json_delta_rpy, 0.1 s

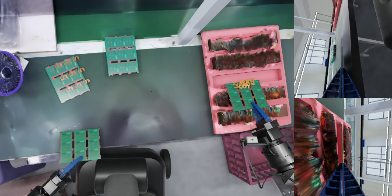R 301 -489 86, 90 30 -33, 34 3 94, 1. L 107 163 34, 69 -70 -18, -28 -2 -96, 1. Camera 293 6 862, 5 -11 -99, 0 -99 11

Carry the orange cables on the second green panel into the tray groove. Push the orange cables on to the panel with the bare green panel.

{"right": {"position": {"x": -0.1, "y": 0.4, "z": -0.2}, "rotation": {"roll": -0.3, "pitch": 0.5, "yaw": -0.1}, "grip": 0.00}, "left": {"position": {"x": -1.0, "y": -0.7, "z": -4.1}, "rotation": {"roll": 0.0, "pitch": 0.4, "yaw": -0.1}, "grip": 0.16}}
